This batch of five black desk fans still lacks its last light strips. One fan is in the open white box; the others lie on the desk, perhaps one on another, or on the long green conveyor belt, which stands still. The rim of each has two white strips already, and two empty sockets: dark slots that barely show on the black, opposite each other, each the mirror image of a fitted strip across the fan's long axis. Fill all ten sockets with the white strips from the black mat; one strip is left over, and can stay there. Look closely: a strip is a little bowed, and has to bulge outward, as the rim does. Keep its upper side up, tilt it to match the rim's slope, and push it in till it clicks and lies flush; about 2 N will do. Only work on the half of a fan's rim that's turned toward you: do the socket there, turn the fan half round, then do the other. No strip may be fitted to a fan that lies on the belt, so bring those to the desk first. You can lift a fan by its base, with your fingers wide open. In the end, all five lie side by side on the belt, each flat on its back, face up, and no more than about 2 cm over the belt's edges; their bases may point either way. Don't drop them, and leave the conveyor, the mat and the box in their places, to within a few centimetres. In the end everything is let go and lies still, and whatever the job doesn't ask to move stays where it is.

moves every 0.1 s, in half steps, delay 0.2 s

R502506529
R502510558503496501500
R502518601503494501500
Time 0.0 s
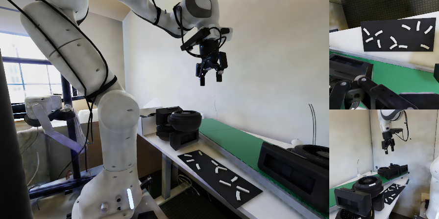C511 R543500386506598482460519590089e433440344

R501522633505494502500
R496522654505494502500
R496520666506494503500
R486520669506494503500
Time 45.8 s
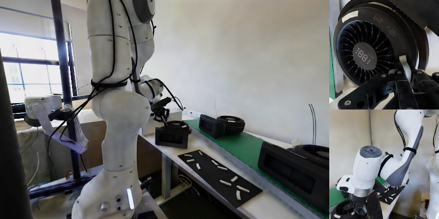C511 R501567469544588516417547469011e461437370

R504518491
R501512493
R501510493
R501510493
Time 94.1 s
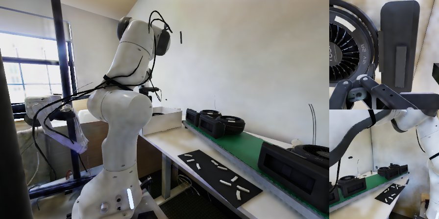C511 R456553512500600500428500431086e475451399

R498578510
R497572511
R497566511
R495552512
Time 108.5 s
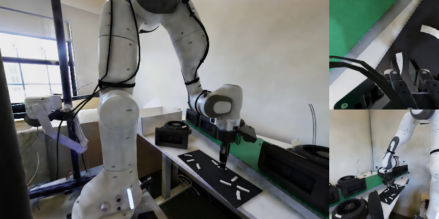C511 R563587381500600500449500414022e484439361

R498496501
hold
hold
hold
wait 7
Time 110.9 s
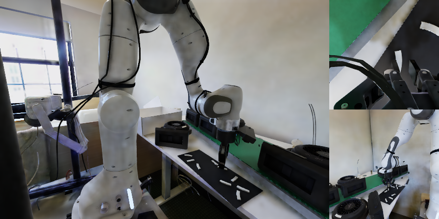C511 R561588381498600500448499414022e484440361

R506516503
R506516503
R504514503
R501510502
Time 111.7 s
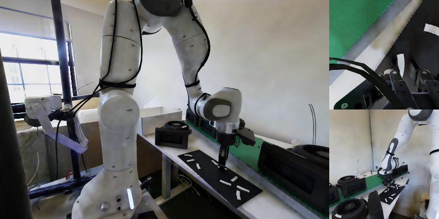C511 R562590381500600500449500414022e486440362

hold
hold
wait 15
R497500499500498500478
R497500499500498500478
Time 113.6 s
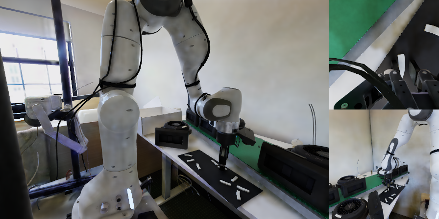C511 R562590381500600500449500414022e486440362

R497500499500498500481
R497500499500500500489
R497500499500500500489
R497500499500500500489
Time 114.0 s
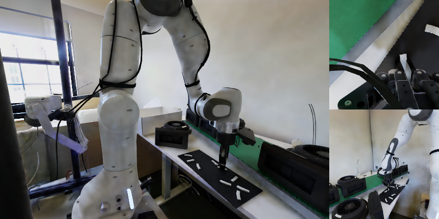C511 R562590381500600500450500414011e486440362

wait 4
R498486501
R501472502
R500444513500502500490
R499424523500504500490
R501400549500510500490
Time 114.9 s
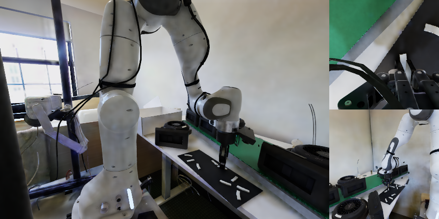C511 R562588382500600500450500414011e483439361

R504388571497514499490
R504382597497520499490
R502384614496522497490
R497396626496524497490
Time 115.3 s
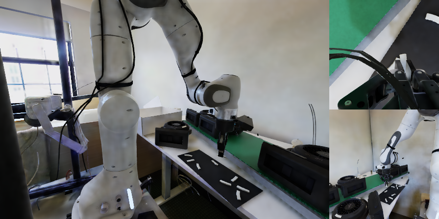C511 R562573390501600502446502416011e474437359

R493410631498524496490
R485434637497526495490
R476452642499528494490
R462474645499530494490
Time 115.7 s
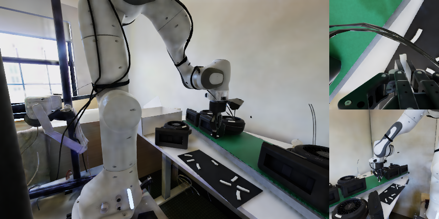C511 R559558410503600504438505422011e466436358

R451490646500530491490
R438500642502530490490
R430504641504530486490
R420508634505530484490
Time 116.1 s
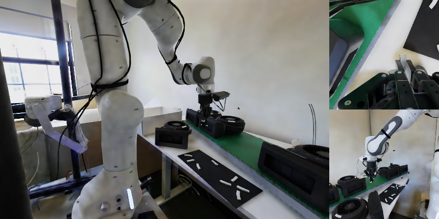C511 R550554431507600504428508431011e464436361

R410510628508530482490
R393512614510530481490
R382514602514532479490
R370512583516532475490
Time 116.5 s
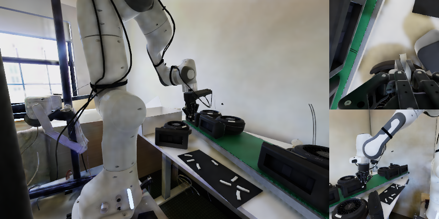C511 R535553451516599506421516441011e461436363

R361508572519532472490
R363508553521532471490
R366508542523530472490
R393516530524526476490
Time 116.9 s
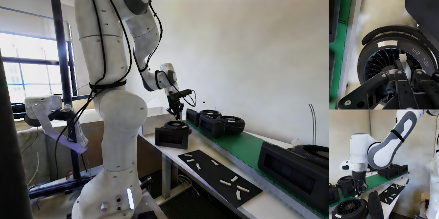C511 R514556463529595509416530455011e455436363

R418524521521522480490
R457528516516514487490
R483532516512510493490
R500528518510506497490
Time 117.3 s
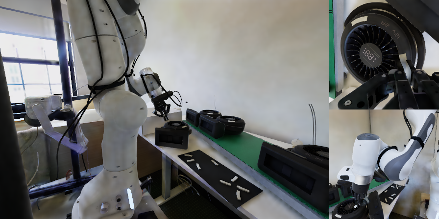C511 R498560465541590512416543466011e449436363

R504526520507504501490
R499520523506502503490
R494512526507502505490
R492506527507500505490
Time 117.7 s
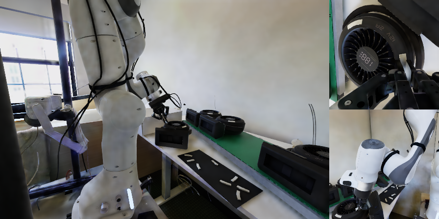C511 R500563464544589512417546468011e450436364

R492502527508500502490
R492502527508500502490
R493502524508500502490
R493502522
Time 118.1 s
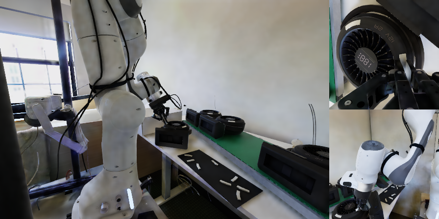C511 R500563464544589513417546469011e451436365

R496502518
R498500513
R500500509
hold
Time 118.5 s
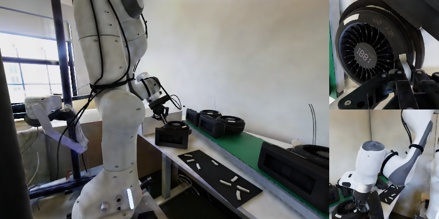C511 R499564467543589516416545470011e452436366

hold
hold
hold
hold
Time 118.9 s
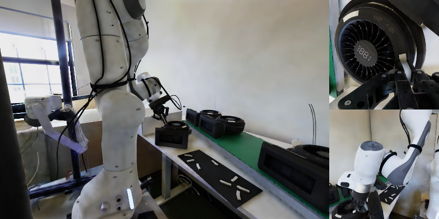C511 R499564467542589516416545470011e453436367

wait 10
R501500497
R501502497497500499490
hold
hold
R501504497
R502504499
R502504499
R501504502
R501504502
R502504504
R502506504
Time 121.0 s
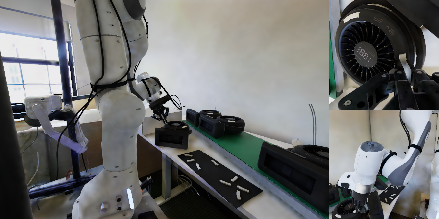C511 R499564467543589515416545469011e453436367

R500506504
R500504504
R498502505
R501502506
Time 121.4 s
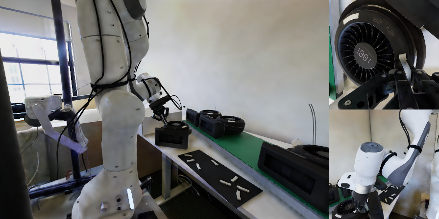C511 R499565467543589515416545469011e454436367

R501502506
R502506504
R504510503
R504512500
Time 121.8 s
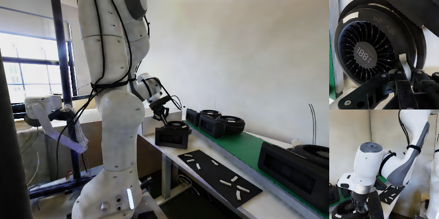C511 R499565467543589515416545469011e455437368

R504512500
R506514499
R507514496
R506514494
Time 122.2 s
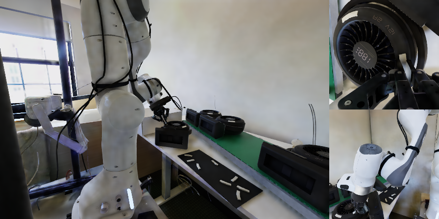C511 R500566468543589515416545469011e456437369

R507514492
R507514492
R509516491
R506514490
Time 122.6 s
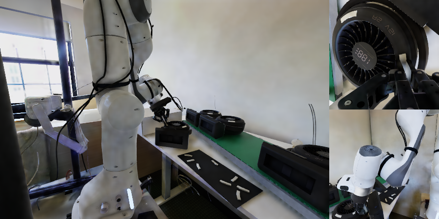C511 R500567468543589515416546470011e458437370

R504512491
R502508492
R502508492
R502508492
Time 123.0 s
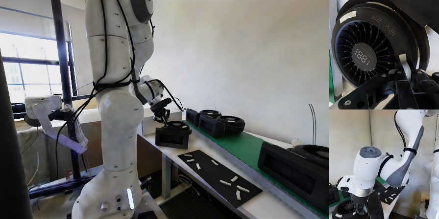C511 R501568468543589515416546470011e459437370

R502508492
R502508492
R502508492
R500502496500500500514
R498496496500500500509
R494484494500500500509
R489472492498498501500
R487452484493490504500
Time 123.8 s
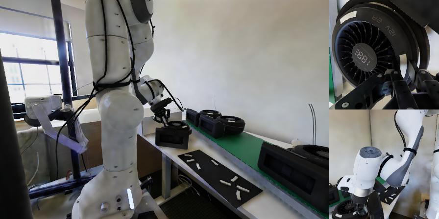C511 R501568468543589515416546470021e458437370

R489432474488478504500
R500426457481464508540
R504438452482464505540
R511442440477452512540
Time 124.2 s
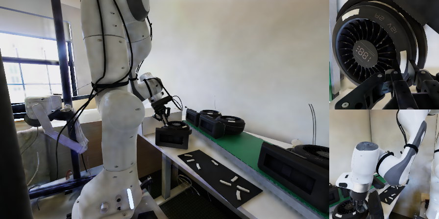C511 R501563467538592513416540462023e455436367

R514460429473444517540
R512472433476444519540
R515480426476434527534
R504486439483444523525
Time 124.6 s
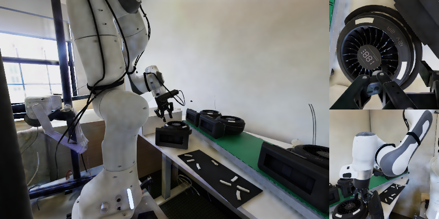C511 R505557459529595508426528439061e451436360

R504492427481434528515
R505496416482422534506
R501506418485426535500
R500512428490434532500
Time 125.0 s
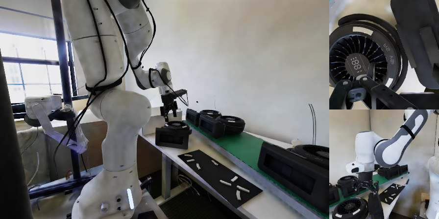C511 R510556449515599502446510416086e453435355

R488522452497452524500
R479528473500468518500
R474522489504480512500
R474514498505488509500
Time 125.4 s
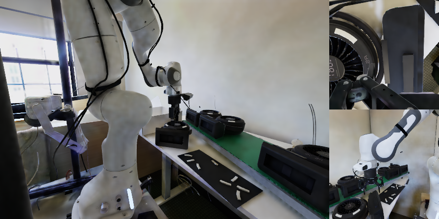C511 R513559440504600498469499405086e456435353

R478506505506492508500
R481502508508494507500
R483500507508496507500
R483500507508496507500
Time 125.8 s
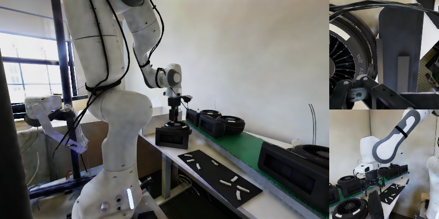C511 R512561439503600497472497404086e456435354

R487500505506496503500
R492498502
R495498498
R496496497
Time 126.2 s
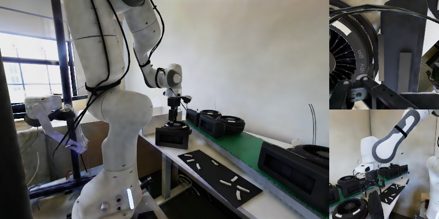C511 R510561440500600499474499403086e457435353

R499494498
R499496498
hold
hold
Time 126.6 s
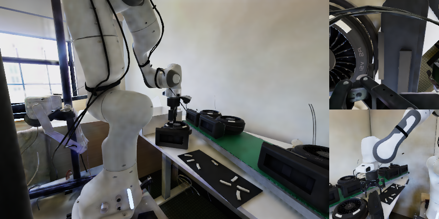C511 R510561440500600500474500403086e456435353

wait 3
R500512500
R500526500
R500540500500502500500
R498552501
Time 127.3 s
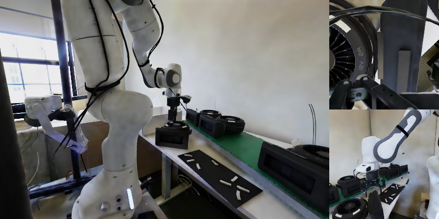C511 R509561439501600500474500403086e456435353

R499554503
R500552504
R501542506
R501534506
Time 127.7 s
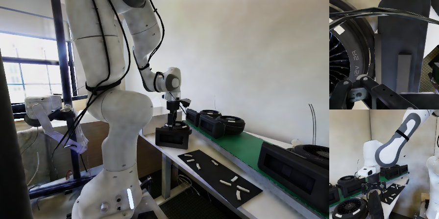C511 R509568438501600501474501403086e458435355

R502528508
R501524506
R501522506
R501520506
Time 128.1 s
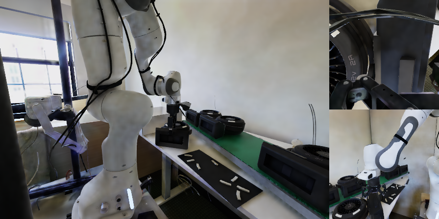C511 R509571438501600501474501403086e460435358

R501516506
R501514506
R501510506
R501510506
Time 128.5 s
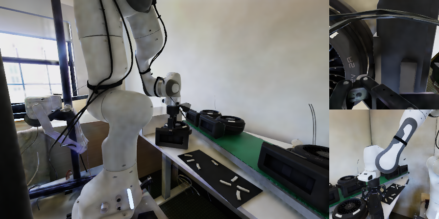C511 R509573438500600501474501403086e461435359

R501508506
R501508506
R500508504
R500506504
R500506504
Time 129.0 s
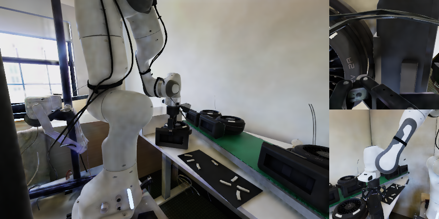C511 R509573438500600501474501403086e461435359

R501504506
R501502506
R501500506
R501498506
R501496506
R502494508
R502494508
R502492508
R501496506
R501498506
R500500504
R502502504
R502504504
R502504504
R502504504
R502504504
R502504504
R502504504
R502504504
R502504504
R502504504
R502504504
R502500504
R501494502
R500486500
R500478500
R499472498
R498468496
R497470495
R497474495
R497480495
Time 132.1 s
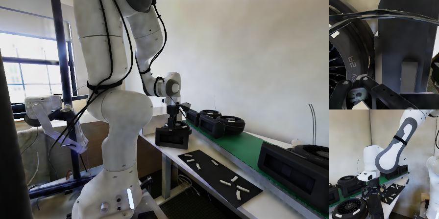C511 R509571439501600501474501403086e460435358

R497484495
R497486495
R499486498
R500490500
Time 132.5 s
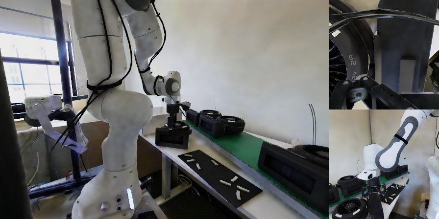C511 R509570438500600501474501403086e459435357

R500494500
hold
hold
hold
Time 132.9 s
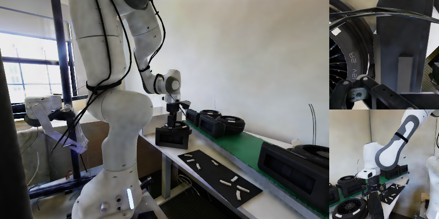C511 R509569438500600500474500404086e459435356

hold
hold
hold
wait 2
R501504502
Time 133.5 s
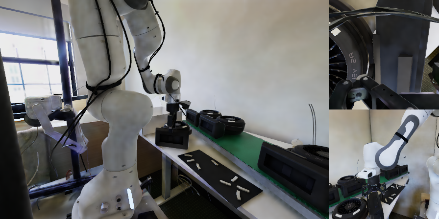C511 R509569438500600500473500404086e459435356

R502506504
R503510505
R504512507
R505516509
R507518510
R507518510
R508520511
R508520511
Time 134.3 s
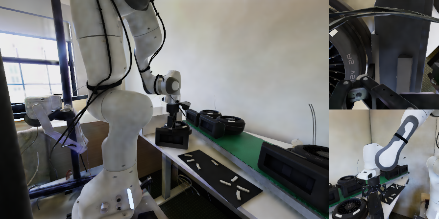C511 R509570438500600499473499404086e459435357

R506520511
R506518511
R506516511
R507512510
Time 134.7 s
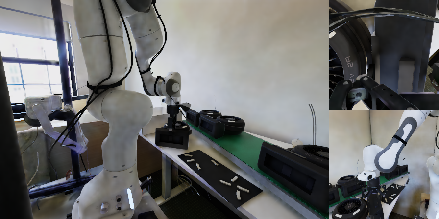C511 R509572438500600499473499404086e460435359

R506510508
R506508508
R506508508
R506508508
R506508508
R506508506
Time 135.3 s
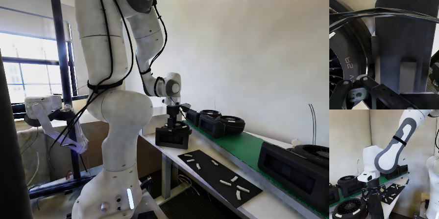C511 R509573438500600499473499404086e461435360

R502506504
R501504502
hold
hold
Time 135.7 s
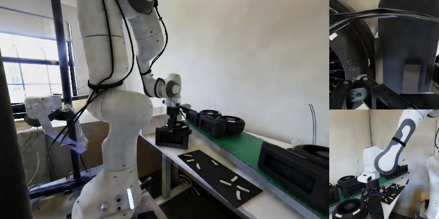C511 R509574439500600500473500404086e462436361

R501496502
R500496500
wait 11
R501498497498500501479
R499498498498500501479
R499500498498500501483
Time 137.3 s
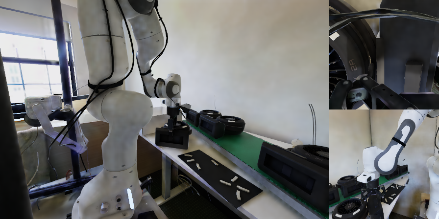C511 R510574440500600500473501404082e462436361

R499500498498500501487
R499500498498500501487
R499500498498500501487
hold
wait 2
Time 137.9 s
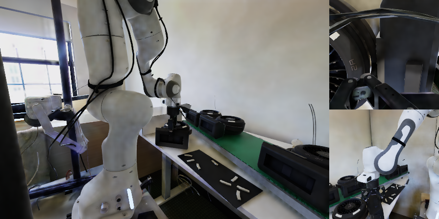C511 R510574440500600500473500404078e462436361

hold
R501490502502500499490
R506476506504500498490
R506458511505504497490
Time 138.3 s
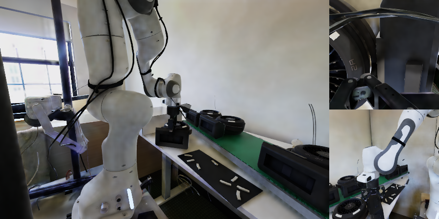C511 R510574439500600500474500404078e461435361

R506442515509506495490
R499438519511520494490
R490436524511532494490
R472448528511554494490
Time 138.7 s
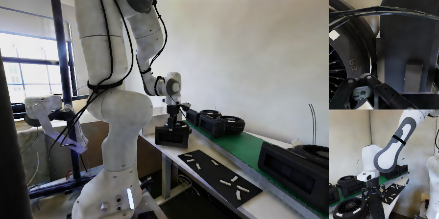C511 R509570439500600499470499404078e460435359

R459458533512570496490
R450470543510590497490
R446478547511602499490
R451480558511612499490
